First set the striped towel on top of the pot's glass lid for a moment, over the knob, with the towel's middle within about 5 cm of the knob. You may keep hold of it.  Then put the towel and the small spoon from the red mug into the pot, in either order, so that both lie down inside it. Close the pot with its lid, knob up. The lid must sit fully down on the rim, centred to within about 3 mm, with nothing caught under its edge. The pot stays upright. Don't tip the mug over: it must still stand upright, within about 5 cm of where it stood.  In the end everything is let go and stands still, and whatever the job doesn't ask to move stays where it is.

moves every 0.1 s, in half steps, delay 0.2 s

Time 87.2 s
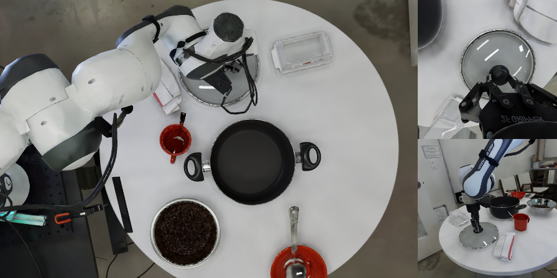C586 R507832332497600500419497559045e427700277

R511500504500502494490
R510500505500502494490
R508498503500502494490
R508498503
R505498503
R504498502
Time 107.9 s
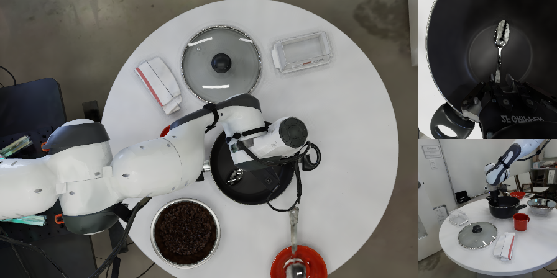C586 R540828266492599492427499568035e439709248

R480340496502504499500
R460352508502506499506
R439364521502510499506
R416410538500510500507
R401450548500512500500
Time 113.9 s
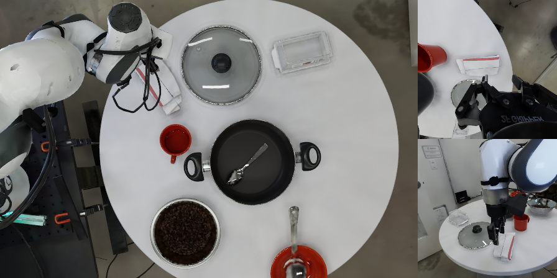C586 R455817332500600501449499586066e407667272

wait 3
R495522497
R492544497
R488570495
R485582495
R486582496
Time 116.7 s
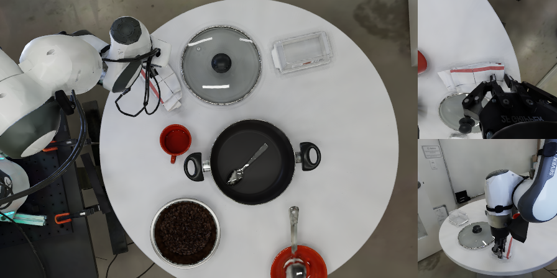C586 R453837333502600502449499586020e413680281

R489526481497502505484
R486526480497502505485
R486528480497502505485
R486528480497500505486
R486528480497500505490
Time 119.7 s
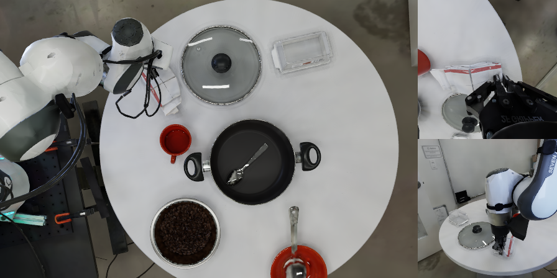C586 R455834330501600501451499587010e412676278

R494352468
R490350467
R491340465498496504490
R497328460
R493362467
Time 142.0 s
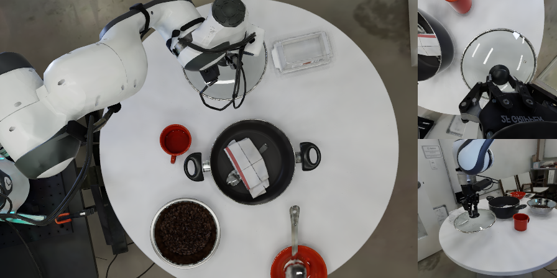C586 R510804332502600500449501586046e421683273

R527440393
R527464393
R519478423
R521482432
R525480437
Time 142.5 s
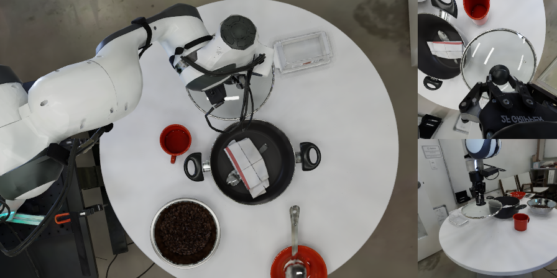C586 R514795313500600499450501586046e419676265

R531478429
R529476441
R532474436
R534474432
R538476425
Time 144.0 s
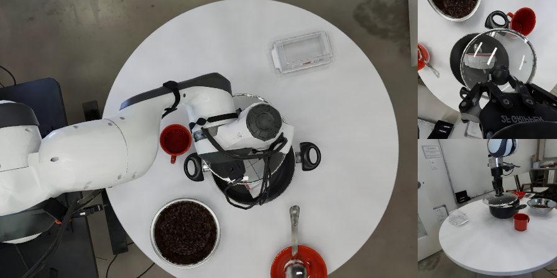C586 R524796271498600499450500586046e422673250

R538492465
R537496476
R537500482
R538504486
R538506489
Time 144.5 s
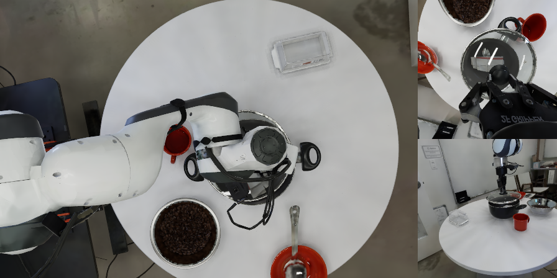C586 R525796261498600499450500586046e423674247

R538504489
R539502490
R541502489
R540498492
R540496497
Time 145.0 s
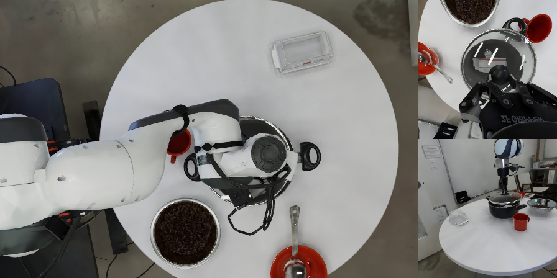C586 R526798258498600499449500586046e424675246

R540494500
R541492505
R539490506
R536490506
R528492505
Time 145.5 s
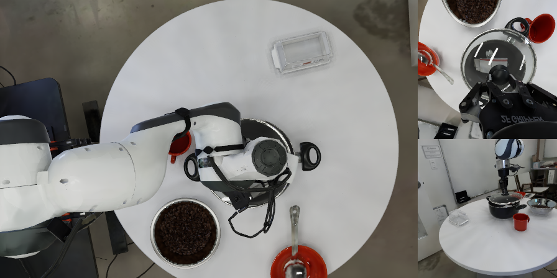C586 R527799257499600499449500586046e424676245

R520492504
R508496503
R500496503
R494498502
R493498501
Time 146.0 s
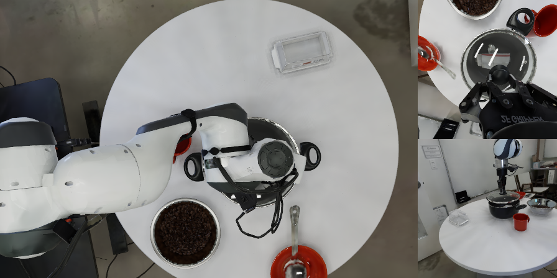C586 R532798258501600501449500586046e426677245

R492498499
R493498498
R495498497
R496498498
R497496497
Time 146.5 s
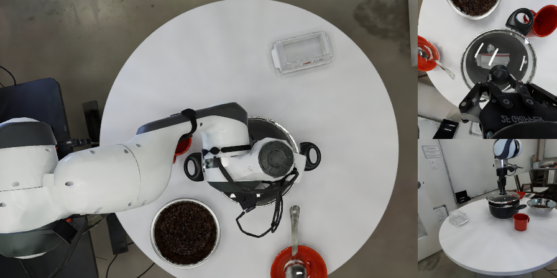C586 R531798258500600501449499586046e426678245

R497496497
R499496498
R499508498
R500518500
R498526501
R498536501
R501538502
R501538502
R507528502
R510526502
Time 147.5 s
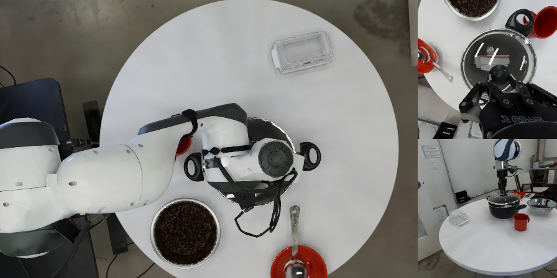C586 R529802258498600501449498586046e427679245

R510526502
R510522502
R510526502
R510528502
R510524502
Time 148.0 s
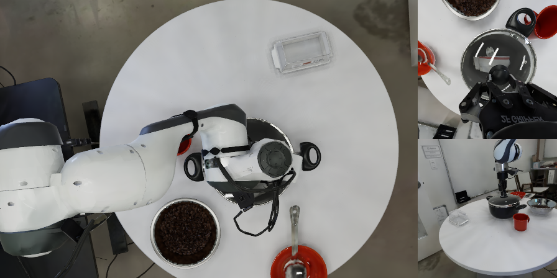C586 R529805258498600501449498586046e428680245

R510520502
R510516502
R511512501
R508512501
R503510500
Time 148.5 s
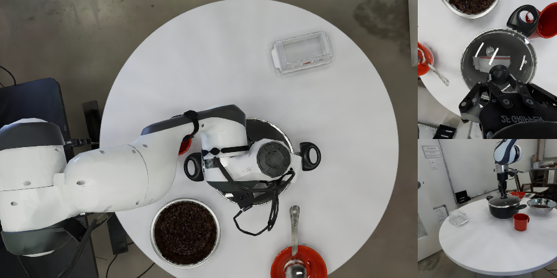C586 R530806258499600501449499586046e428681245

R502508499
R499506498
R496504498
R496504498
R496504498
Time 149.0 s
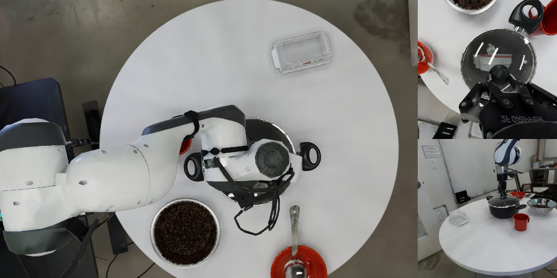C586 R531807258500600501449499586046e428681245

R496504498
R496504498
R496504498
R496504498
R496502498
R496502498
R496502498498500501527
R496502498498500501527
R496502498498500501527
R497502500498500501520
R500498500500500500512
hold
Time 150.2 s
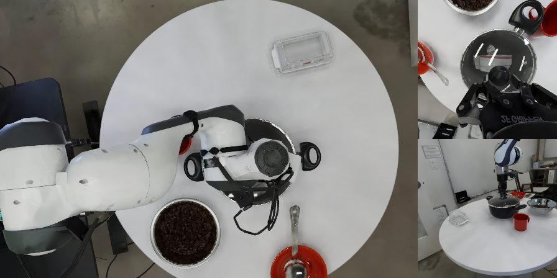C586 R530808258500600500449500586070e428681245

hold
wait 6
R503470500
R503444500
R500406500
R494378500
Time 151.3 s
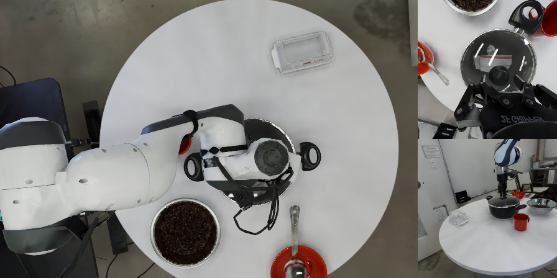C586 R531806258501600500449500586072e427680245

R492360499
R489354502
R487356503
R487360503
R487404506
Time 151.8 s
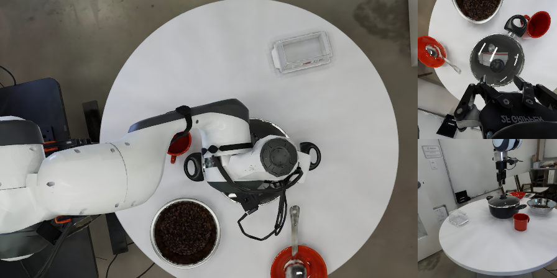C586 R532779257502600499449501586072e420671245

R488448508
R489486509
R492506509504498505500
R492510509504498505500
R495510510
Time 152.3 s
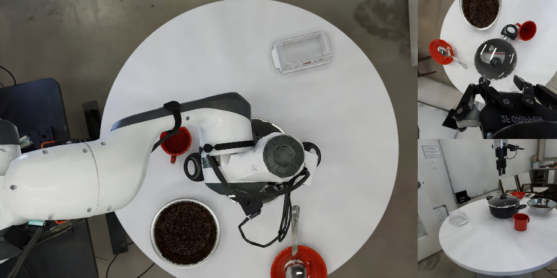C586 R531769257502600499449502586072e416666244

R497510508
R498506507
R501502504
hold
R503498500
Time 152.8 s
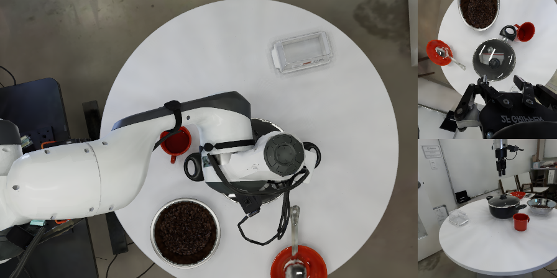C586 R530771258500600500449500586072e416667244

R503496500
R503496500
R503498500
R501498502
hold
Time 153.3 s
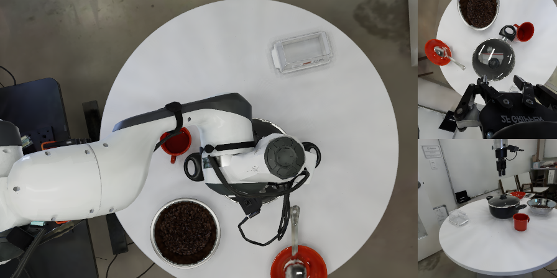C586 R530770258500600501449499586072e417667244

hold
hold
hold
hold
hold
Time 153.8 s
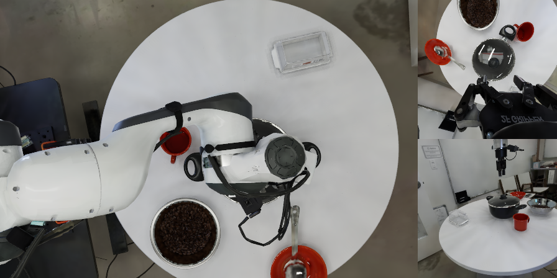C586 R530770258500600501448499586072e417667244

hold
hold
hold
hold
hold
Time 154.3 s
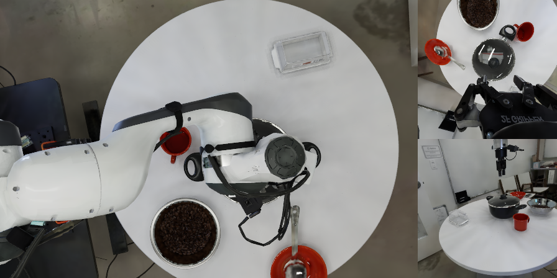C586 R530770258500600501448499586072e417667244

hold
hold
hold
hold
hold
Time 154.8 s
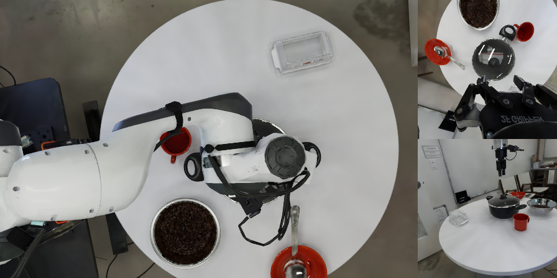C586 R530770258500600501448499586072e417667244

done
